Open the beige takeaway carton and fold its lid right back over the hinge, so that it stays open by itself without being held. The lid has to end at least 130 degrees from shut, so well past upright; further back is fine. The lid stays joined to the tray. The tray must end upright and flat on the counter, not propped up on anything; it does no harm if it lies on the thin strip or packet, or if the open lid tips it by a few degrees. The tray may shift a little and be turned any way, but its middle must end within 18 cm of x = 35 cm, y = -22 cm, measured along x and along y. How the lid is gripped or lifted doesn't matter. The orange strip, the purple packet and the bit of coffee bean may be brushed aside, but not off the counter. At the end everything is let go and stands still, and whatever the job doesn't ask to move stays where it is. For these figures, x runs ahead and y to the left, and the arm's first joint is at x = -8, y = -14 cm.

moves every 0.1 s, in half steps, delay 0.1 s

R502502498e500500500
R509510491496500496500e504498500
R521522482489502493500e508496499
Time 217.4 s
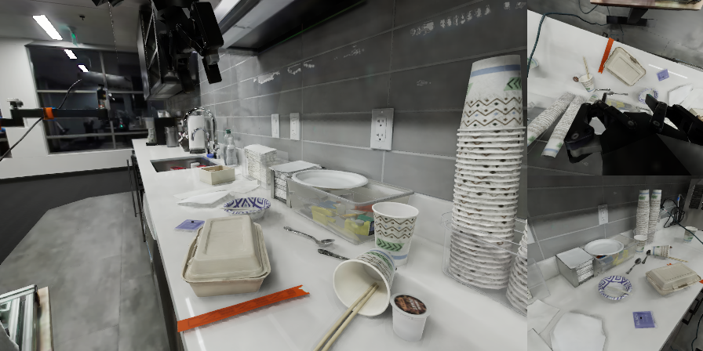C512 R476488369522597509435508575088e358432303

R536536473483502489500e514494501
R547550466479502484500e518492500
R555560463474500480500e524490498
R559568463470496477500e528490498
R558574469470490475500e532490495
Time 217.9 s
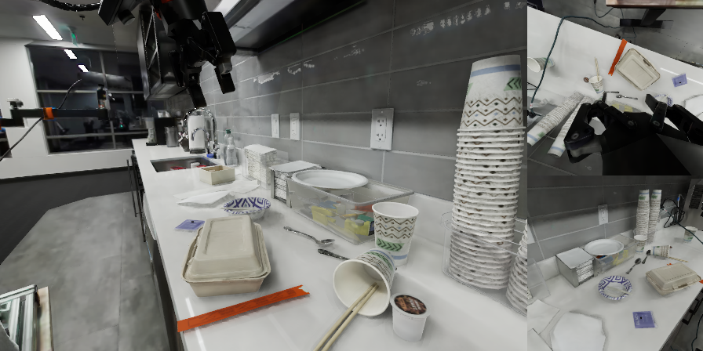C512 R484496362531595494436525572088e361430304

R554576479468484473500e536488495
R549580490470478473500e538488495
R543584504470472473500e540488497
R532588517473466472500e540488499
R517592531476460476500e540490499
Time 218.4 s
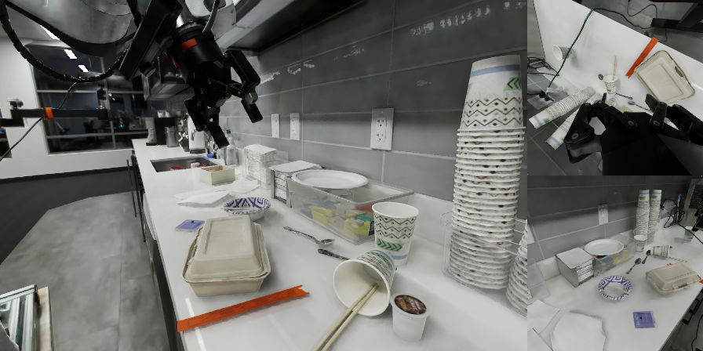C512 R494510359549585480434551554088e367428305

R500596542478456480500e538490501
R480600552482452483500e538490501
R465602559485448489500e536492503
R449604561488448495500e534492503
R435604558490448499500e532492503
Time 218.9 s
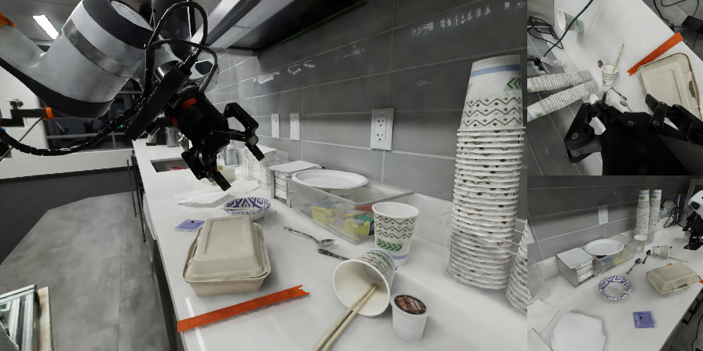C512 R492528368563576486427565524088e374426307

R426598555494452503500e530494503
R420592547496454504500e528496502
R421580539497460506500e524496500
R426568531499466508500e520498500
R440552523499474508500e516498499
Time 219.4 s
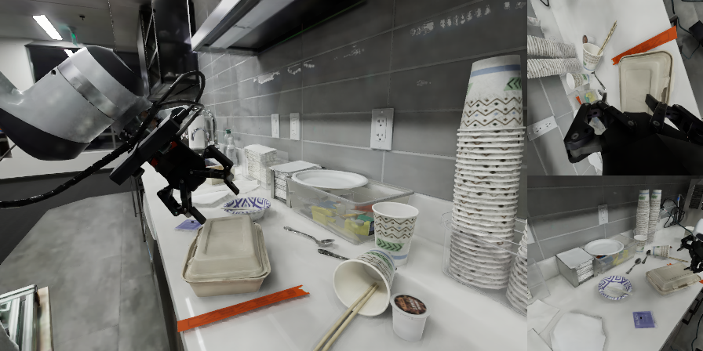C512 R478545376563577501423563498088e378425308

R457534518501482506500e512500497
R475518512502490502500e508500495
R489506507
R494502505
R496500504
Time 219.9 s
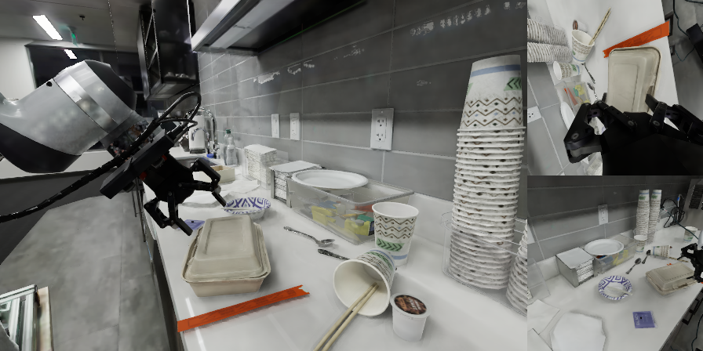C512 R474549377561579505422562491088e380424309

R494500505
R494500505
R496500504
hold
hold
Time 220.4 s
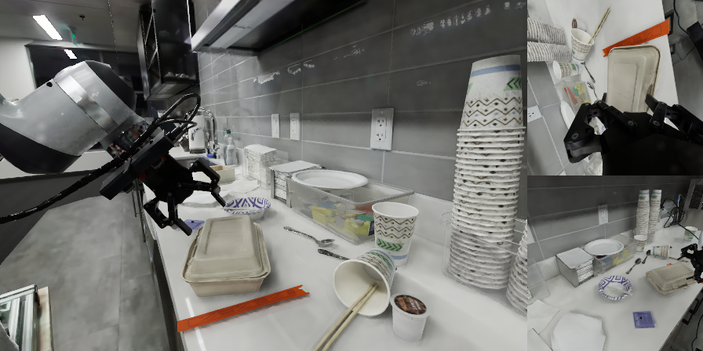C512 R473549378561579506422562492088e380424308

hold
hold
hold
R512518505
R523536510
R525538512
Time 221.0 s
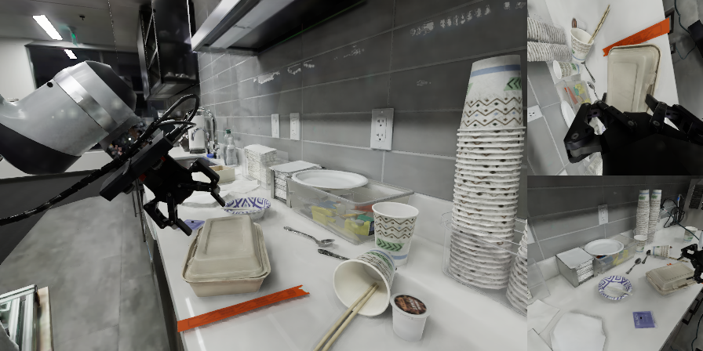C512 R473550378562578507422562493088e381424309

R531546513
R535546515
R531536513
R519532510
R505528510
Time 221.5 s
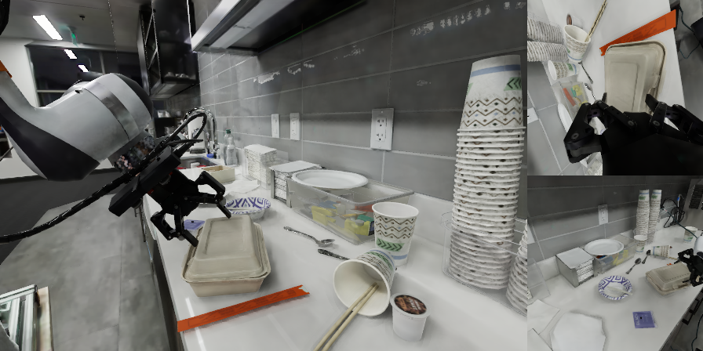C512 R476557379562578506422562493088e390422317

R501520508
R501518506
R501516506
R500516504
R500520504
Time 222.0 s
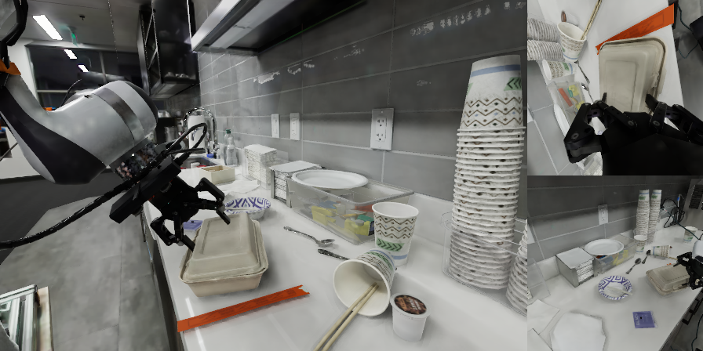C512 R475559379561579507422562493088e393422320

R502522502
R502522502
R506518501
R508514501
R508514499
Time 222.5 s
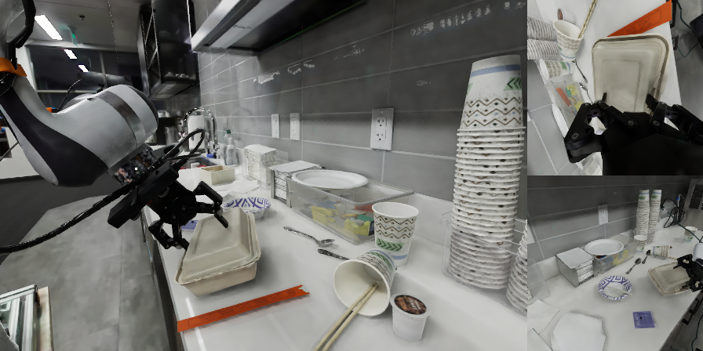C512 R474561379561579508422562493088e394422321

R508514499
R508514499
R506514499
R506514499
R506512497
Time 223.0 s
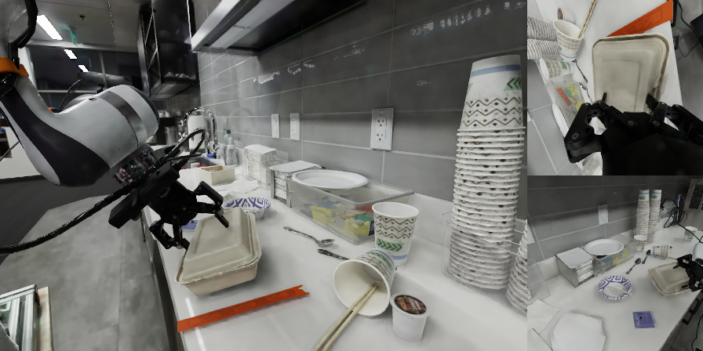C512 R474561380562578508422562493088e394422321

R504512498
R504512496
R502512496
R502512496
R502512496
R506500497499502486500
R508488501499502470500
R510478501500502456500
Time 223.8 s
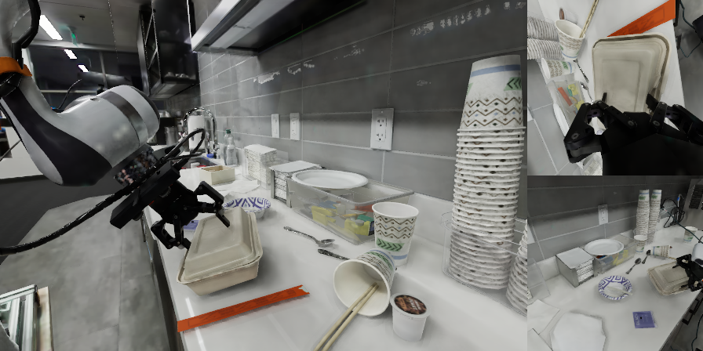C512 R475561380564576508424564493088e394422322

R506470501503502448500
R504460502505500443500
R504454500507500441500
R504454500506498449500
R506460497505498459500
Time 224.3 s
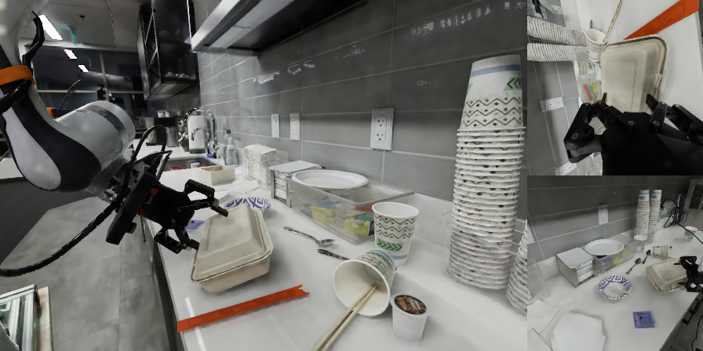C512 R478556381585552508448585495088e394422324

R512476497502500472500
R518490496500500480500
R522502498499500488500
R524512498499500494500
R528514500
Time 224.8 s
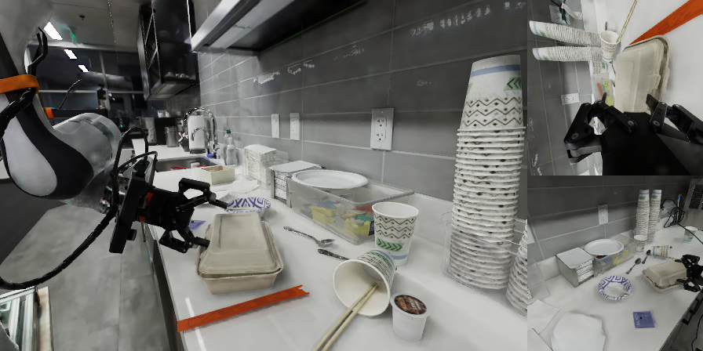C512 R480553381592539510461592497088e395422329

R532514499
R532510495498502496500
R527506492497504494500
R521484488497504494500
R513464487
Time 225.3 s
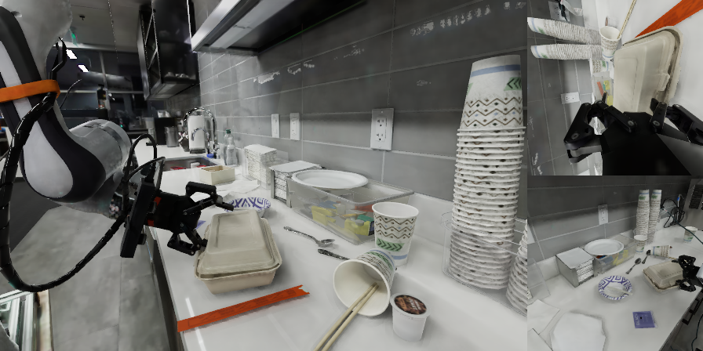C512 R483555383592537511463593497088e398422333

R515440489497504494500
R519418486497504490500
R527406484497504490500
R528402481497504492500
R520426476495504494500
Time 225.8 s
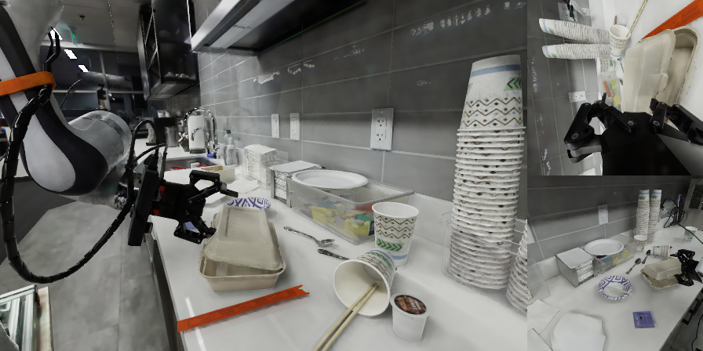C512 R486547384594532511468595498088e396422329

R512448477496504498500e449502442
R504470478494504501500
R498482478494502501500
R496486480492502501500
R496488482492502499500
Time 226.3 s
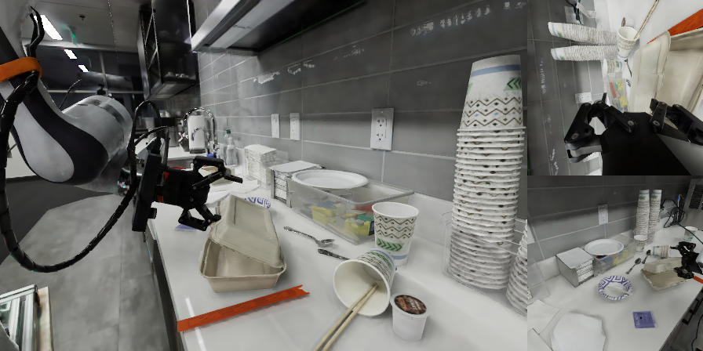C512 R489541383594531511469595499088e391422322

R496488482494502499500
R495490486
R495494490
R498496496
hold
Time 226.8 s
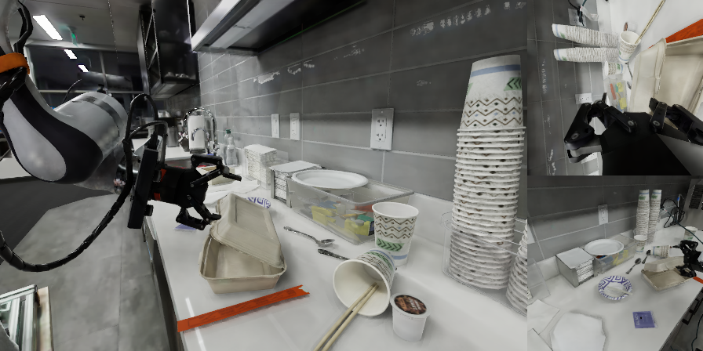C512 R488539381595531509469595497088e388422320

hold
R500504502
R502504502
R502504502
R502504502
R502504502
R502504502
R502504502
R511486507502494496483
R521466510501490490483
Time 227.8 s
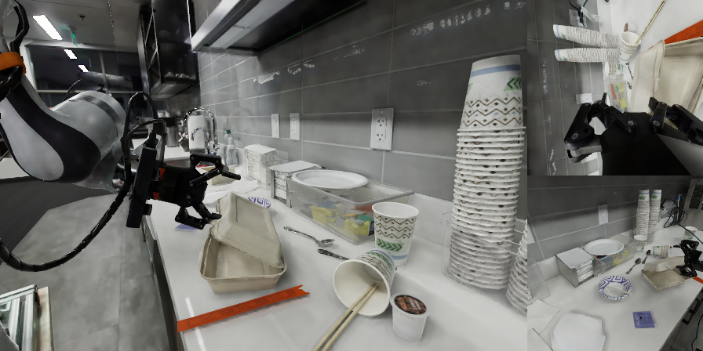C512 R488539381595531509470595497086e388422319

R537458513503490486469
R549454510505494484478
R563460509505496484468
R573468510507498483477
R575482512507500485468
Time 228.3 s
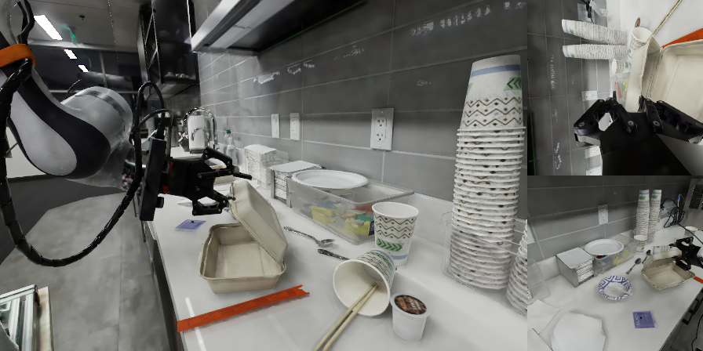C512 R495532383596523513477597495040e389422320

R573494514505500488477
R570502518503498492468
R568508520503498494477
R562504521504498500486
R558498521502498504495
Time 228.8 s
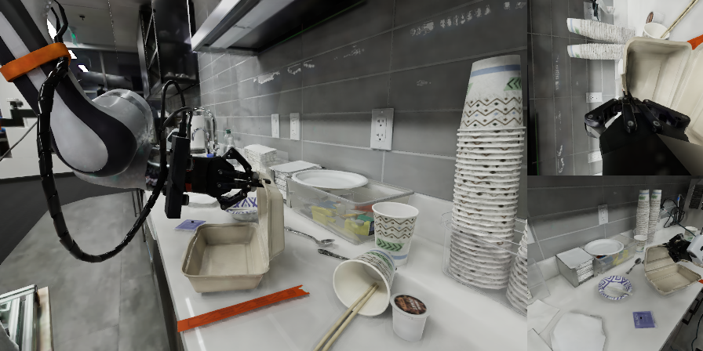C512 R504531384597519513481598496003e394422326

R550502524502498522500
R542506522499498536500
R540508521496498545500
R538510517492500549499
R537516515492500551499
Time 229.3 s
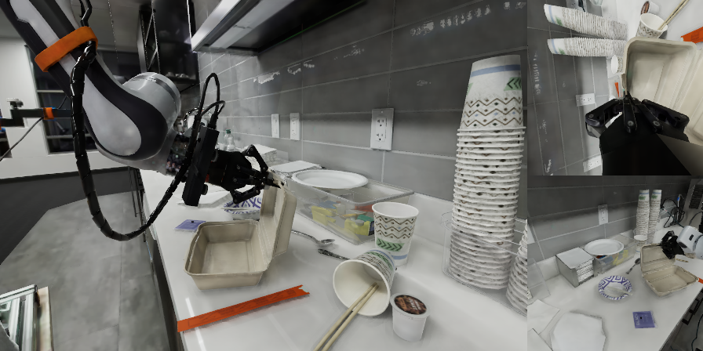C512 R510533388592536513464593495001e397422328

R539524515492500551499
R543534514490500551499
R545544514490500551499
R546552516491498553499
R541550514490496547499
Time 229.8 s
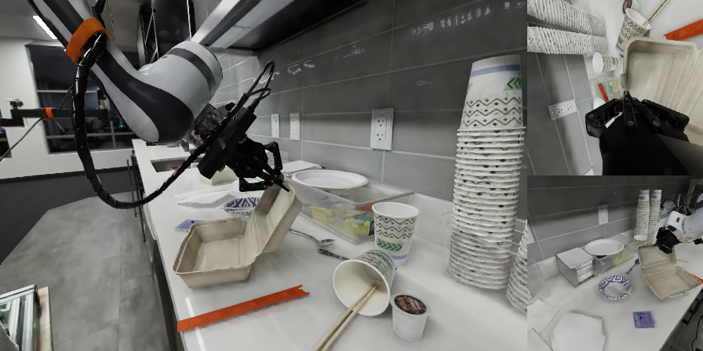C512 R514537391575565510435576493001e402423330

R537542509491496537499
R533538507493496531499
R528532502494496527499
R528530502494496527499
R526528500494496523499
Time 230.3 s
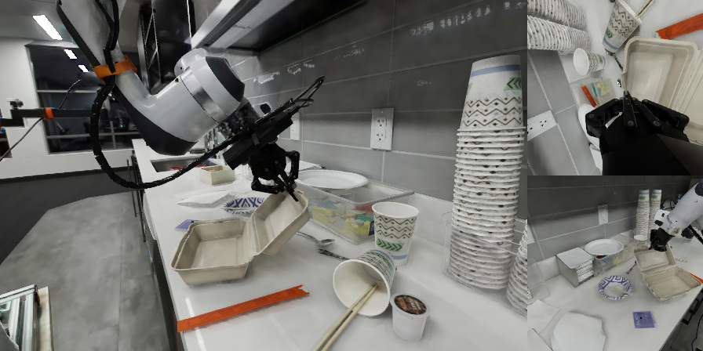C512 R519543392557582508419557491001e410424336

R518522500495494516499
R516528503494496521499
R518532502494496525499
R520532502492498527499
R520530502492498523499
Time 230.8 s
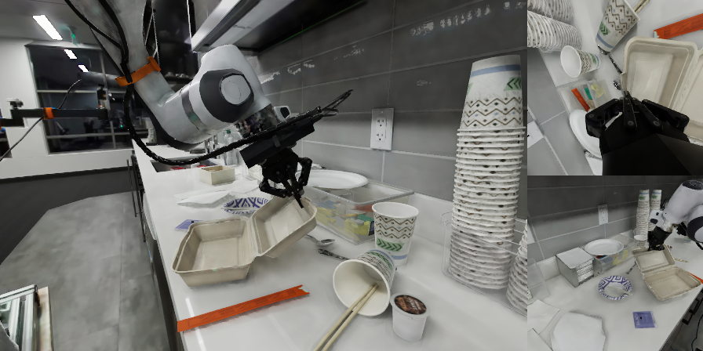C512 R522547392545589508411545489001e413426340

R518528502492498521499
R516526501492498519499
R514526501494498521499
R514524501494498521499
R514522501494498519499
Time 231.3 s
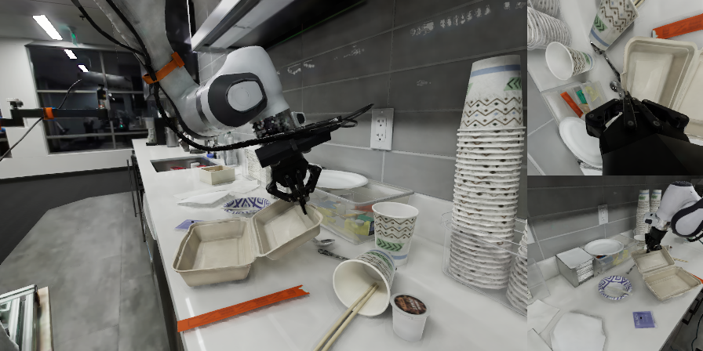C512 R524551393532595506406533488001e417428343

R512516501495498512499
R508512501497498508499
R504508502
R502506500
R502504500
